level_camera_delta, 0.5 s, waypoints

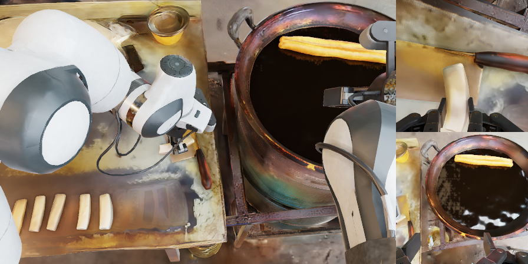R 279 525 337, 3 87 49, 100 0 -6, 90. L -70 930 448, -7 100 -4, 38 -1 -93, 33. Camera 970, 0 88 47, 100 0 0

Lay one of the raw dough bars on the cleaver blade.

L502520524499515503499
